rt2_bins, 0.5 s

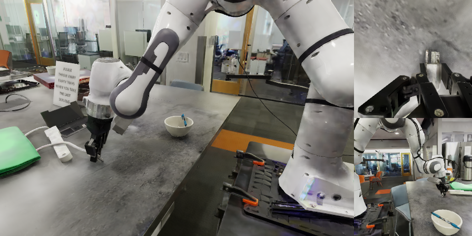R 661 150 29, 20 7 -98, -32 95 1, 27. Camera 145 624 461, 37 -84 -39, -91 -42 3

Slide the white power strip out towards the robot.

0 64 125 128 129 128 97 255
